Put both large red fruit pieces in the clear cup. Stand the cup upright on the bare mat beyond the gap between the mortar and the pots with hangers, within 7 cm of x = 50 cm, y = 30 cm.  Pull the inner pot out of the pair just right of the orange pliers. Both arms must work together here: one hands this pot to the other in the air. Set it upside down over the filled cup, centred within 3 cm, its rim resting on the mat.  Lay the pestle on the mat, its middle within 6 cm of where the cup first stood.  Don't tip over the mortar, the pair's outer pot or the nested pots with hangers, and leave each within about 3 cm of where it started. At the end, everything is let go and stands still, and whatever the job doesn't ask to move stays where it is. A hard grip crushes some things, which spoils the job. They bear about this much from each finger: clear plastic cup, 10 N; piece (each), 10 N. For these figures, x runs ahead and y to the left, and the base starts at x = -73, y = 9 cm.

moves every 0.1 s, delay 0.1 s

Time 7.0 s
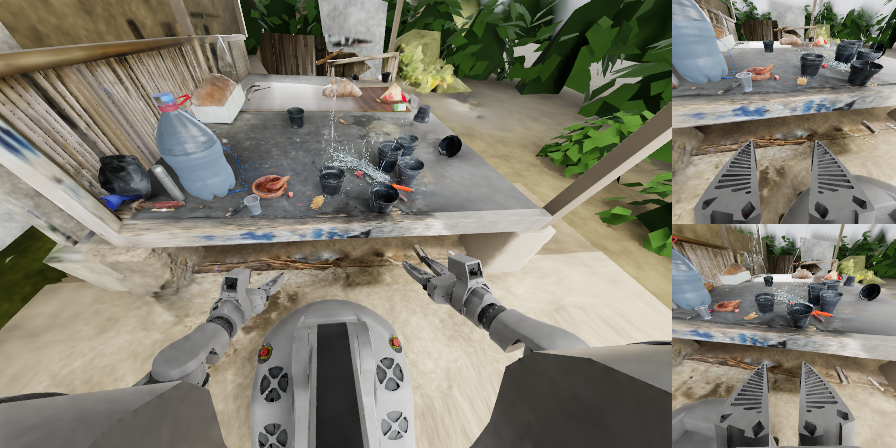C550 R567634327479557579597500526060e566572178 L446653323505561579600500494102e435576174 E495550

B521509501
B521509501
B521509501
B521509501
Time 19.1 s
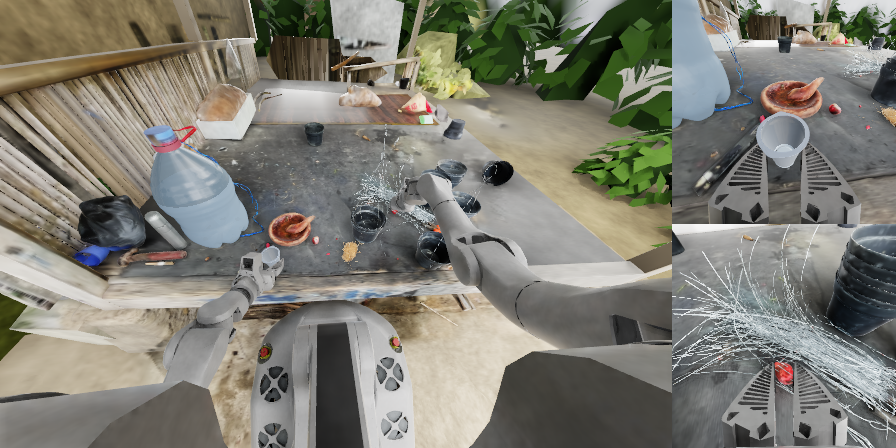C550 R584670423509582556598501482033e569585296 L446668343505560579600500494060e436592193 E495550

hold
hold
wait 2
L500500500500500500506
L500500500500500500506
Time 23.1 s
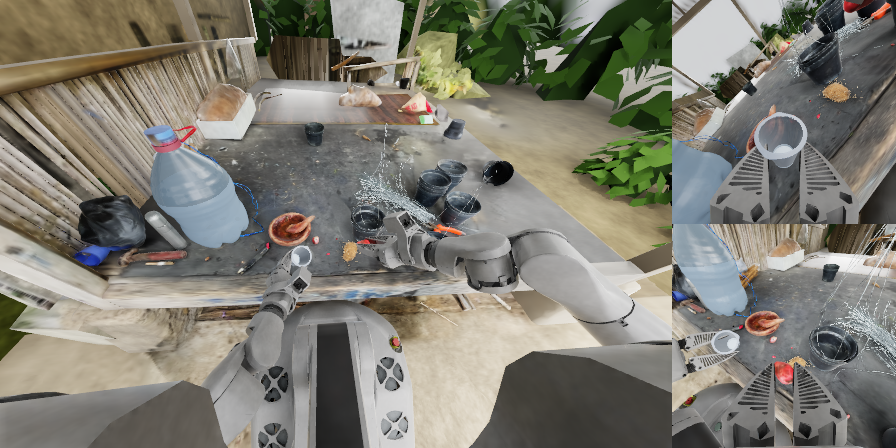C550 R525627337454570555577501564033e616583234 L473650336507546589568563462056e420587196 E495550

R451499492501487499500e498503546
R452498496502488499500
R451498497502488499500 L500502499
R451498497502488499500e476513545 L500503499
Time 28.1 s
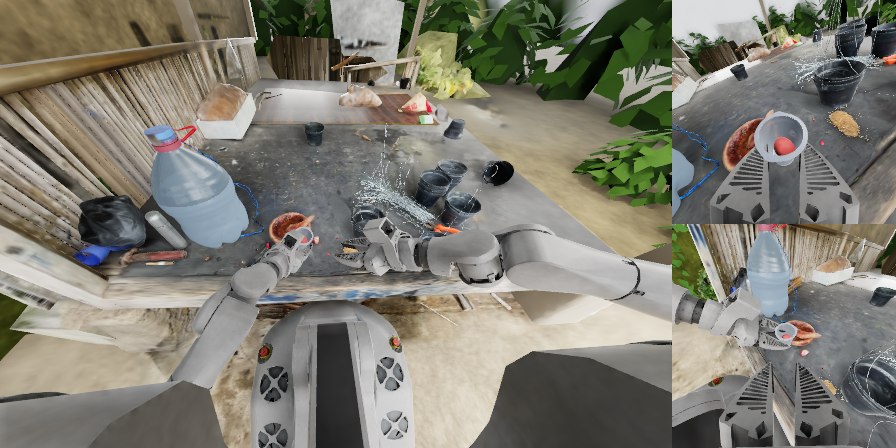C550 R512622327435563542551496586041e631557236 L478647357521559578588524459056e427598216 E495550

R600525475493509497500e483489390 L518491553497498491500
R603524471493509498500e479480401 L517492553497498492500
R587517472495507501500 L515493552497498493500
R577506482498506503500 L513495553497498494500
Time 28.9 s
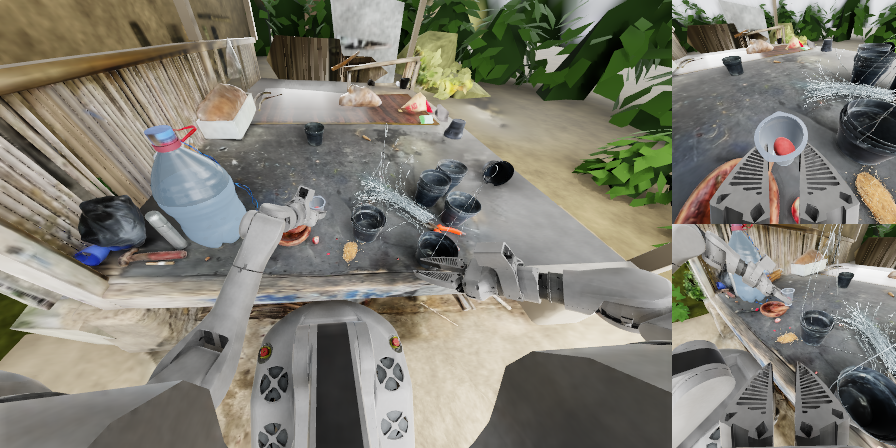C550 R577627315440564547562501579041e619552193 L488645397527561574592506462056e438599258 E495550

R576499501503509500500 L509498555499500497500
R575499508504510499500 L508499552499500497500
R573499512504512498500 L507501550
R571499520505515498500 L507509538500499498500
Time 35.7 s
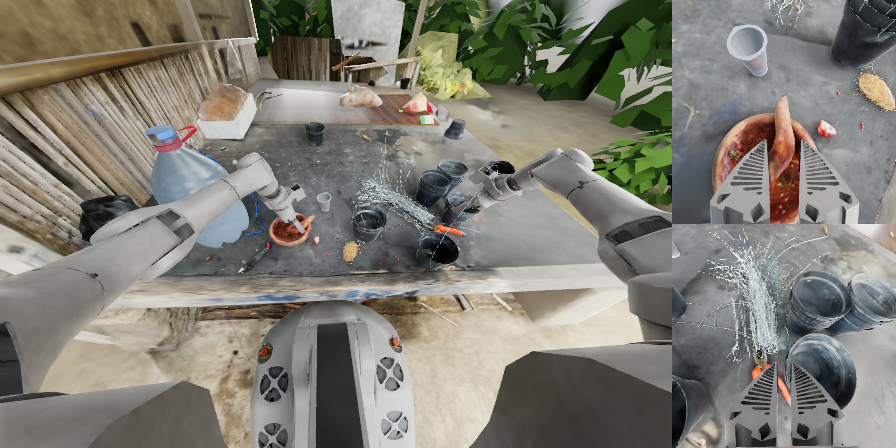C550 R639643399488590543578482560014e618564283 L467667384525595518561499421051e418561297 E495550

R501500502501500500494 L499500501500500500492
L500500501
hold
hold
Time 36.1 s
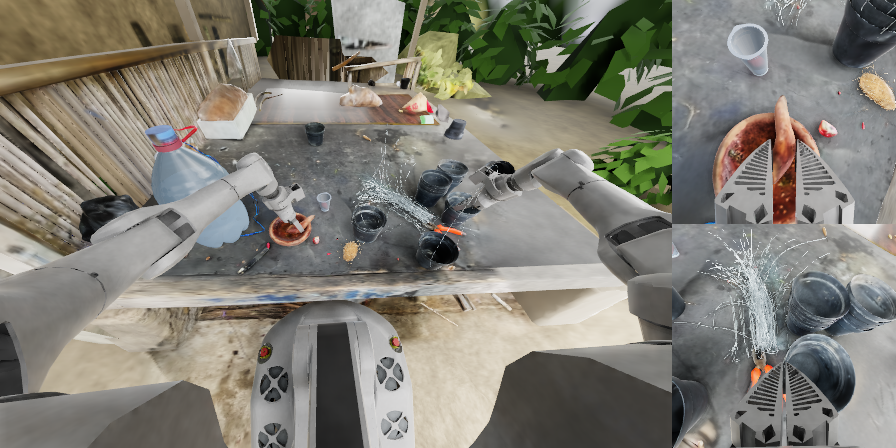C550 R639643400488589543578482560001e618564283 L466667384525595518561499421041e418561297 E495550

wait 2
R500499500 L500497500
L500494500
R500496500 L499486500
R499493500 L498480501
R500490500 L498474501
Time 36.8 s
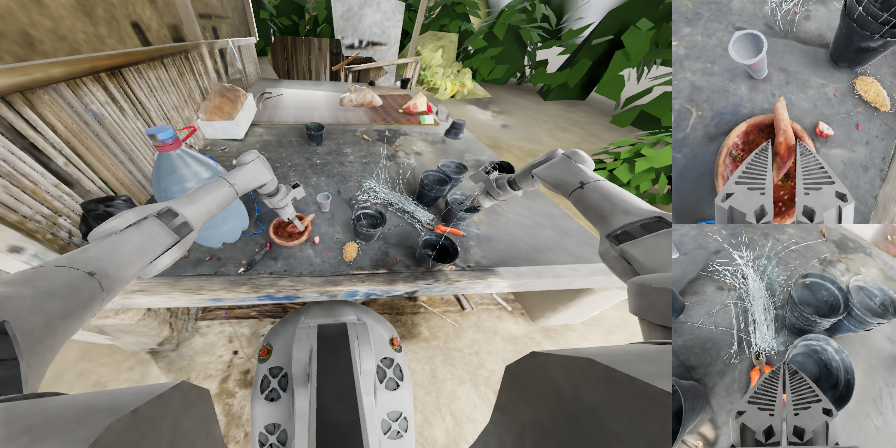C550 R639642400488589544578481560001e618564283 L467664384525595518560499420040e417560298 E495550

R500490499 L498471500
R499489499 L494476491
R499487500 L491481483501498501500
R499486500 L486491468
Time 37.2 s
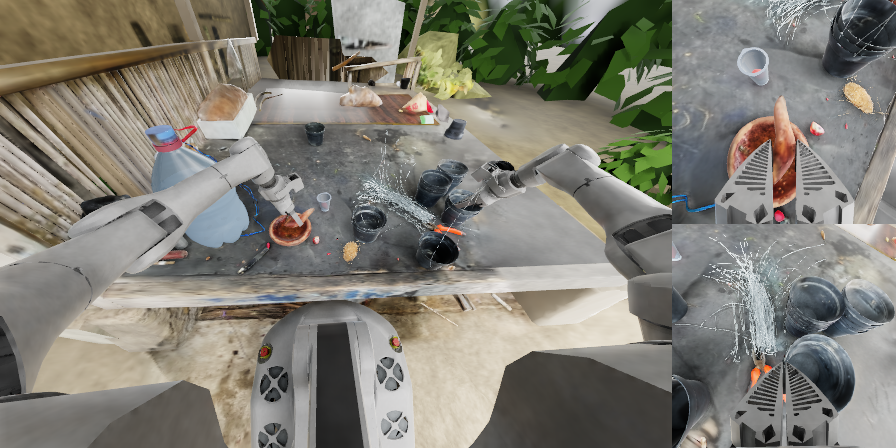C550 R639639400488589544578481560001e620563283 L466653381525595519561500421040e411557295 E495550

R499485500 L484499457499497500500e469507470
R499483501 L481504450499497500500e468507464
R500482501 L479504451500497501500
R500481501 L479506449499497501500
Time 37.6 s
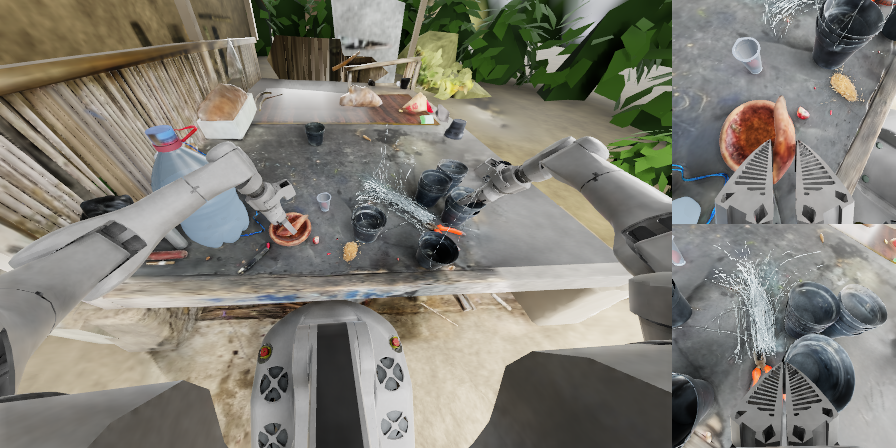C550 R639634400488589544578481560001e621561282 L462652366526595520563499422040e402558285 E495550

R500481500 L476505450499495503500e464463471
R500480500 L473500452500495503500e467470465
R501480501 L471500447501495503500e470479456
R501479501 L475511456500497503500
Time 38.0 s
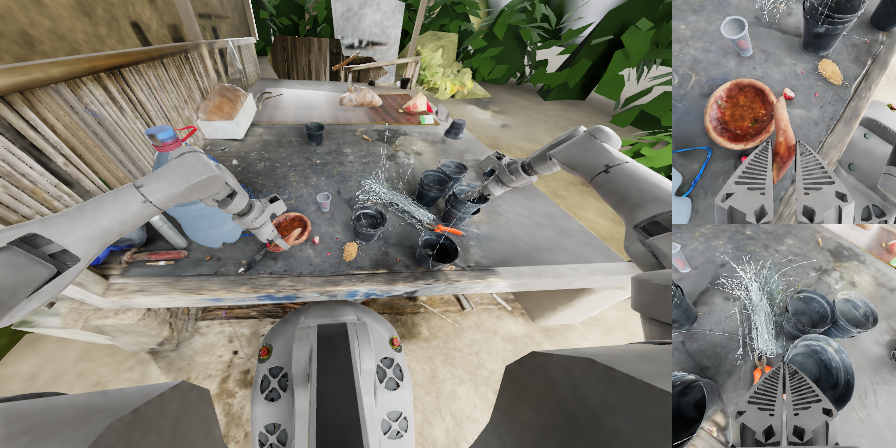C550 R638627400487589544578482560001e622558283 L455652347524595521567500426040e390551273 E495550

R502480500 L484521466
R502481499 L493525481
R502481499 L497528491
R502481500 L498526497e501500502
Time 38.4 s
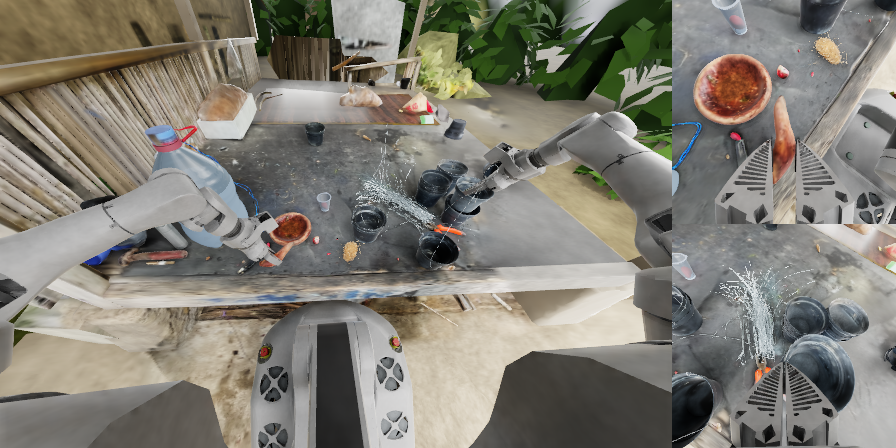C550 R638621400487589544578482560001e623556283 L451660338523595520567500426040e386549265 E495550

R502481500 L499521499e501499504
R502483500 L497510506
R502485499 L497508505
R502489499 L499505502
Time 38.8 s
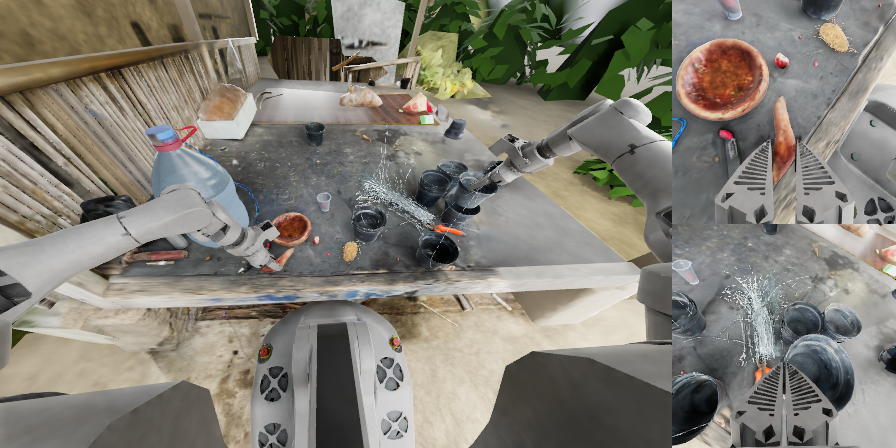C550 R638614400487589544578482560001e623554284 L451668337523595520567499426040e386550266 E495550

R502492499 L500503501
R502496499 L500502500500499500530
R502498499 L499502499500499500530e499495501
R502499499 L499501499500499500519e499494501
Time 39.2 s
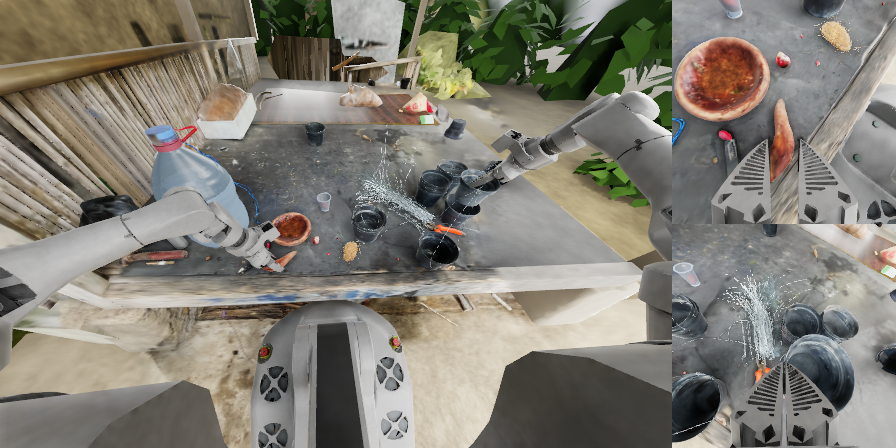C550 R638612400487589544578482560001e624552284 L452670337523595520568499426066e387550266 E495550

R502499499 L497498504
L498498503
hold
hold
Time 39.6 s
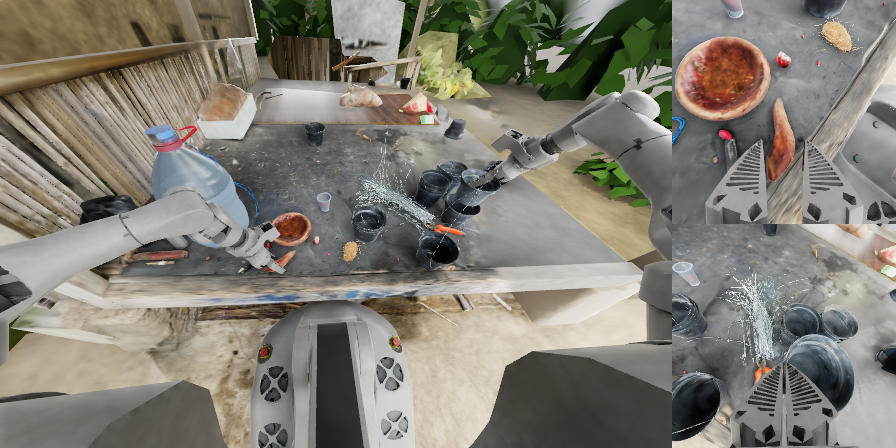C550 R639612400488589544578482560001e624552284 L451669338523595521568500427069e386549266 E495550

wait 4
L500496500
L500491500
L500480501
L500472502501501500500
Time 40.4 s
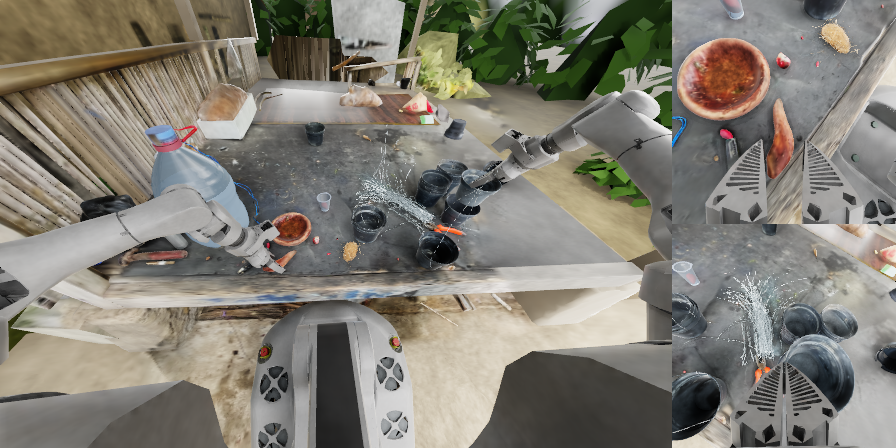C550 R639612400488589544578482559001e624552284 L451667338523595520568499427069e386548267 E495550

L507473509501505501500
L513478515500508501500
L525485527500514501496e514490538
L531491536500517501500e521488548
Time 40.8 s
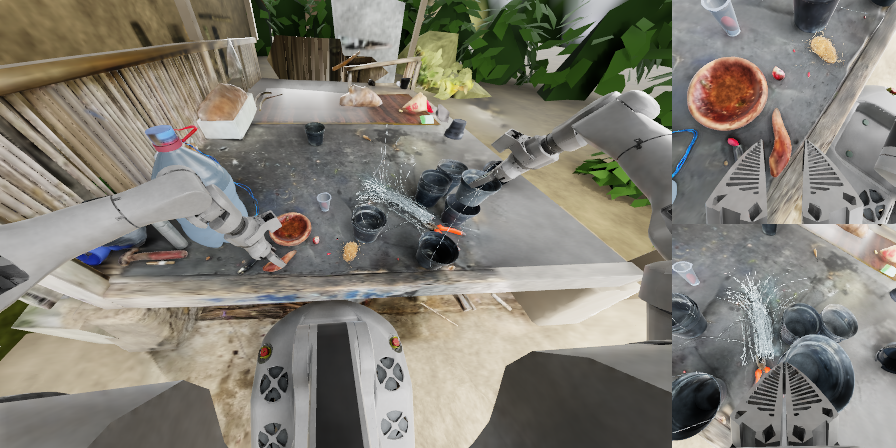C550 R639612400488589544578482559001e624552284 L454659339523596517562499421069e388545271 E495550

L537487550503519500494
L539488550503519500500
L540490546502519500500
L540491545501520500500
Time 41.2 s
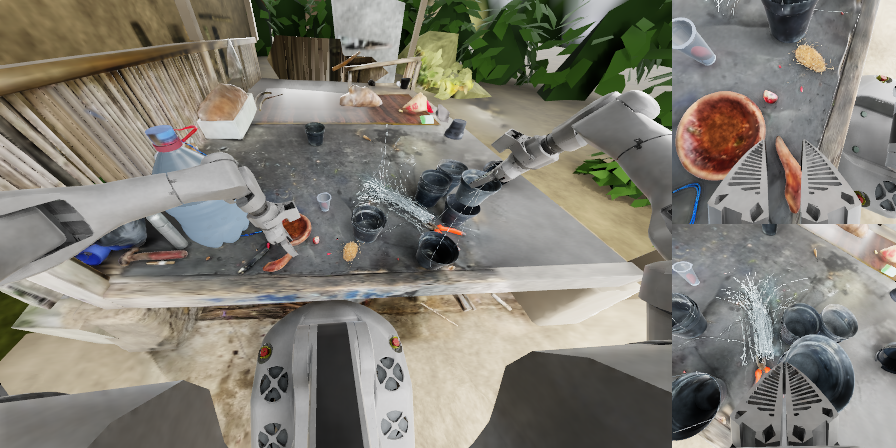C550 R639612400488589544578482559001e624552284 L467659353525596510540499408062e398541290 E495550

L537493540501518501495
L534493536501516501495
L525495524501511500500
L516496516501508500500
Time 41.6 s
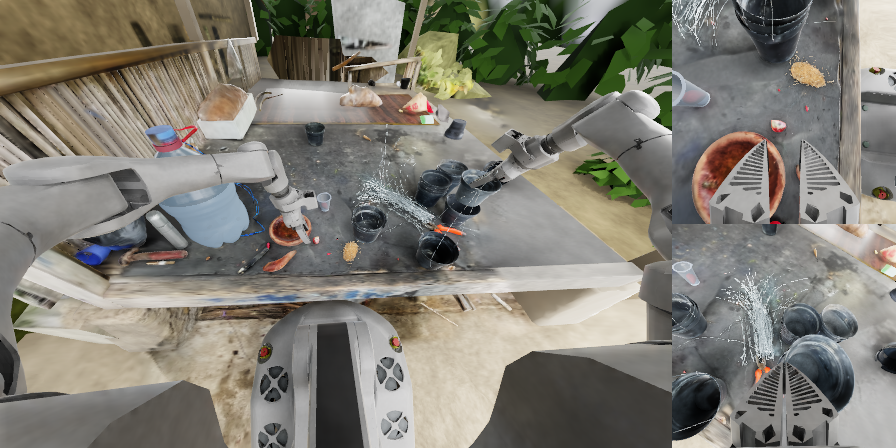C550 R639612400488589544578482559001e624552284 L479658366525597504518500402057e413538304 E495550

L507499506500504500500
L504498503
hold
hold
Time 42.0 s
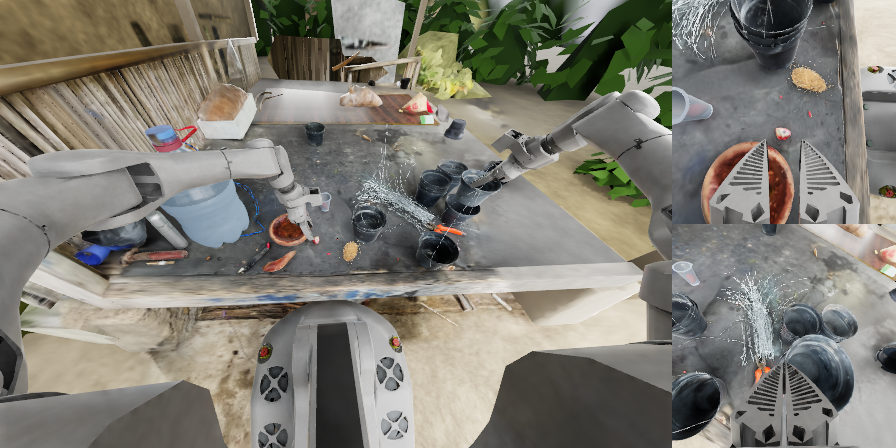C550 R639612400488589544578482559001e624552284 L481657369525597503513500401057e417537306 E495550

hold
hold
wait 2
L502505501501502500500
L503510502501504500500
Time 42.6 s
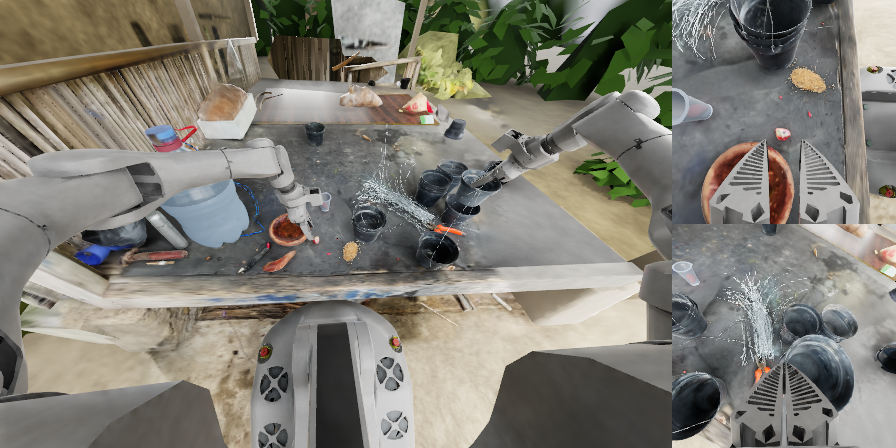C550 R639612400488589544578482559001e624552284 L482657369525597503513500401057e418537306 E495550

L506521501500506500500
L508527501500507500500
L508526499499504500493
L507523498499502500493
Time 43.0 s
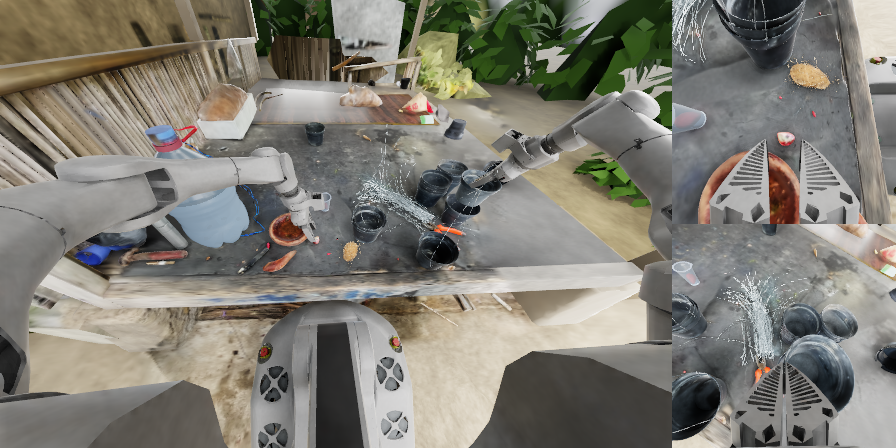C550 R639612400488589544578482559001e624552284 L484664371526597503505501400055e422540308 E495550

L505518497
L504514497
L502509499
L500507499
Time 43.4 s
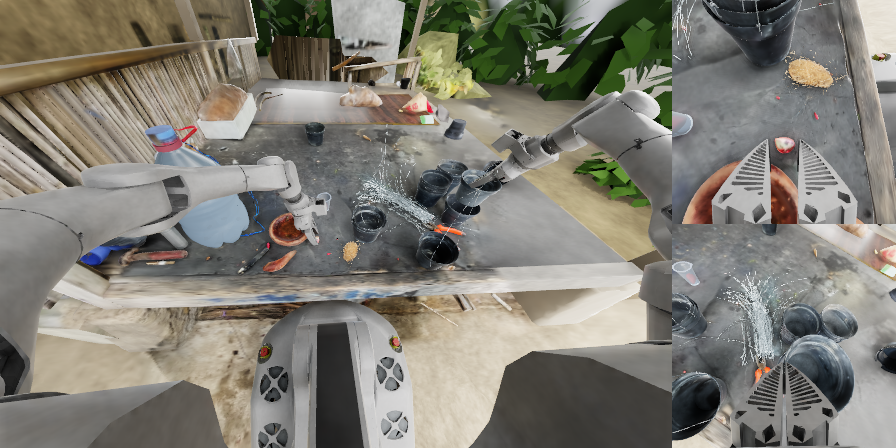C550 R639612400488589544578482559001e624552284 L486670370526597502504500400050e425543308 E495550

L500504500
L499503499
L499502499
L499502499
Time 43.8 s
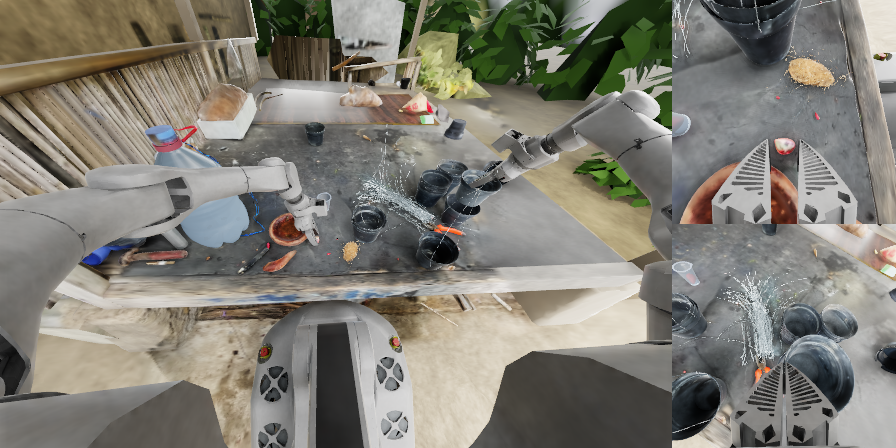C550 R639612400488589544578482559001e624552284 L486671370526597502504500400050e426544309 E495550

L500502499
hold
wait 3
L500500500500499500482
L500500500500499500482
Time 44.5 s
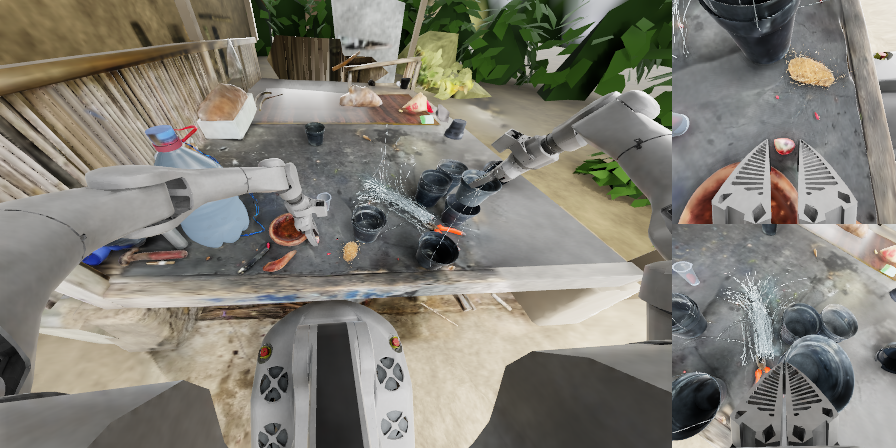C550 R639612400488589544578482559001e624552284 L486671370526597502504501400040e426544308 E495550

L499500500500500500491
hold
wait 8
L500496500
L500492500
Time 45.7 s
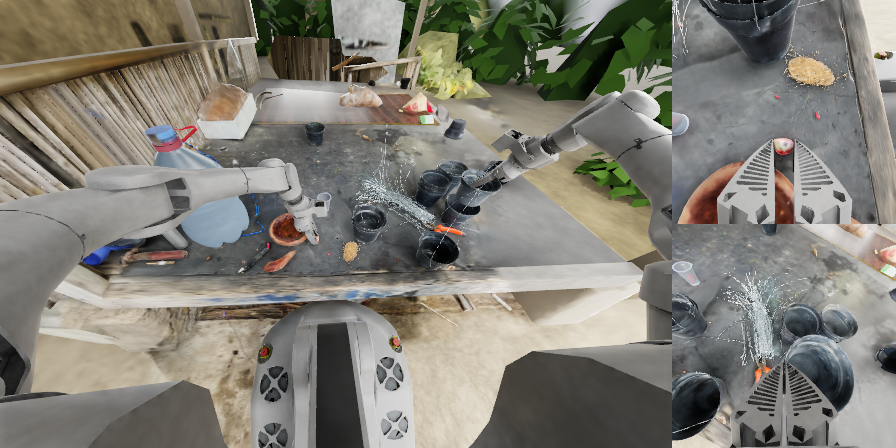C550 R639612400488589544578482559001e624552284 L486671370526597502504501400032e425543308 E495550

L501483500
L501476501
L502472509501494498500
L502471517502490497500
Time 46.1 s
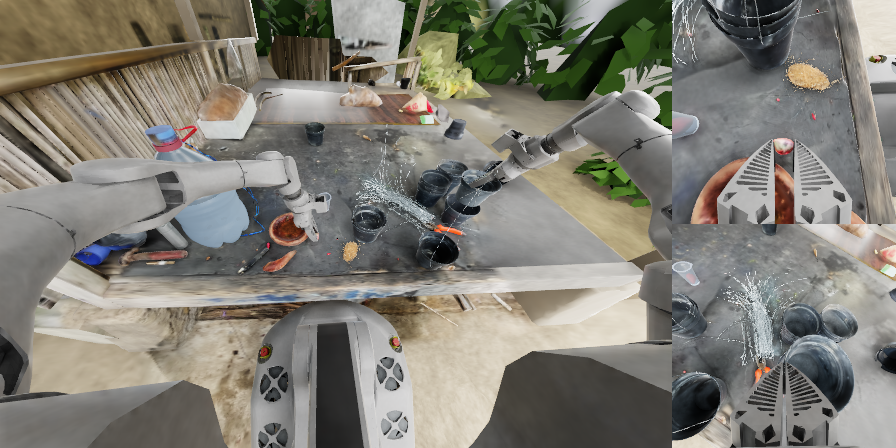C550 R639612400488589544578482559001e624552284 L486663371527596503506501400032e423540308 E495550

L502475529503483495500
L505477538504478492500
L503483541504476492500
L502487540504476492500
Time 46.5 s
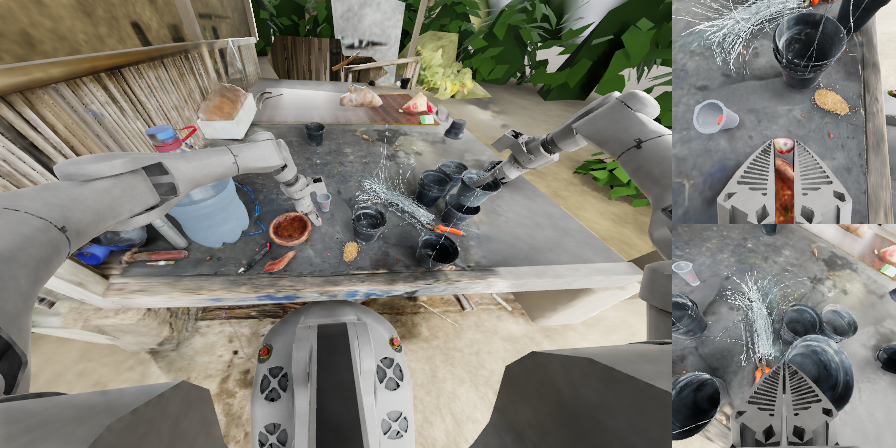C550 R639612400488589544578482559001e624552284 L488652387534593517534505406032e421540307 E495550

L504491538504477492500e504518497
L504495536503478492500
L506502532502479493500
L506504532502480493500
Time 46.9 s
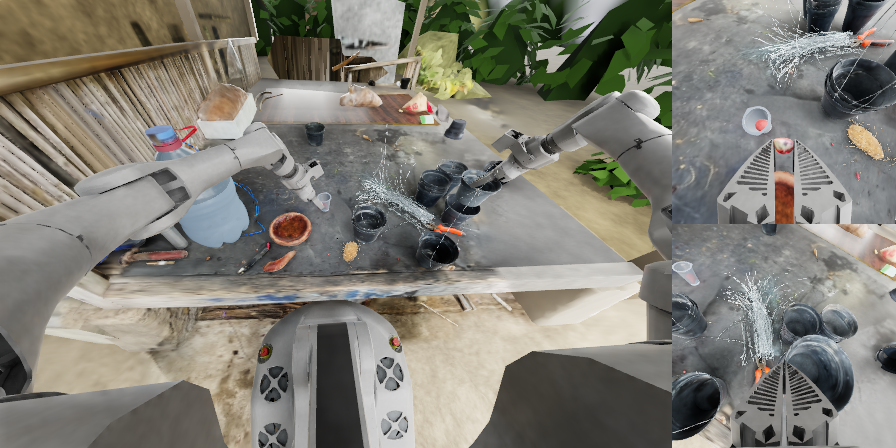C550 R639612400488589544578482559001e624552284 L489647403536587533559506420032e422545307 E495550

L507507531502482493500
L507509531502483494500
L509509528502486494500
L510507524501488495500
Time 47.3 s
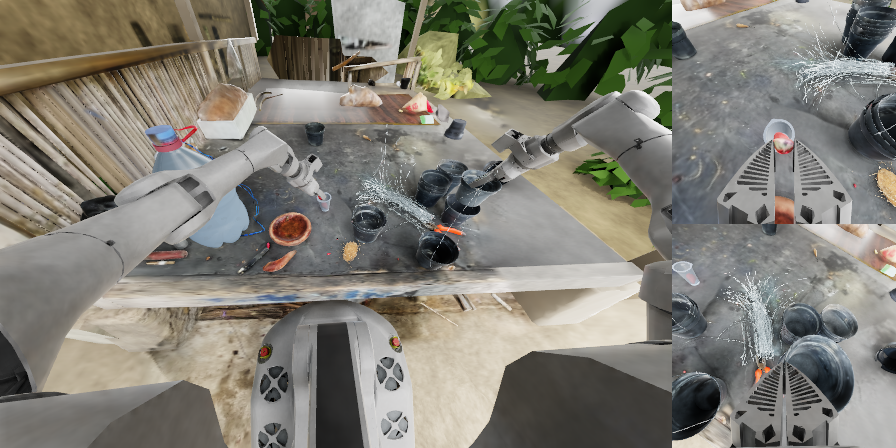C550 R639612400488589544578482559001e624552284 L490647418534582546578503437032e429550308 E495550

L507505517501491496500
L507502511501494497500
L504502504
L503502500
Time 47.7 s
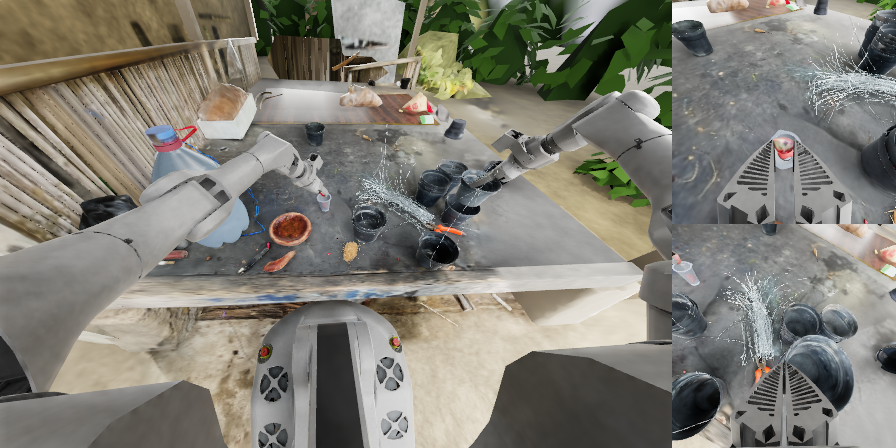C550 R639612400488589544578482559001e624552284 L492649424532580551585500447032e435550309 E495550

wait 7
L500501500
L500502500
L500505500
L500508500
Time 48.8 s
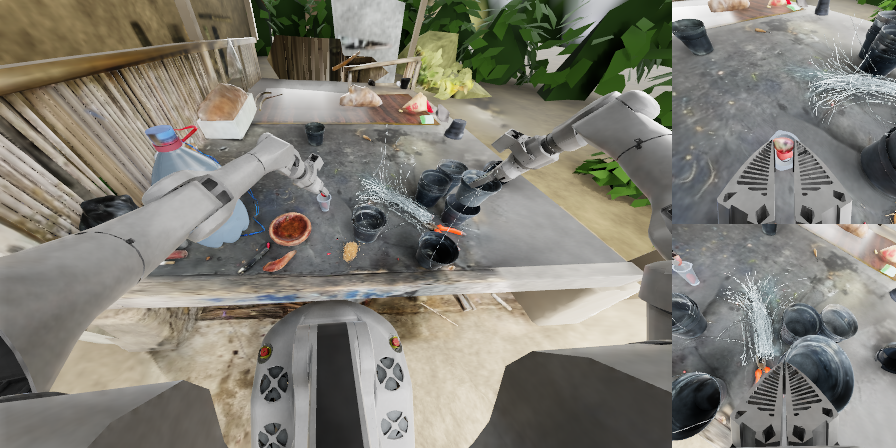C550 R639612400488589544578482559001e624552284 L492650424532580551585500447032e436551309 E495550

L501510499
L501510499
L501507499
L500505499
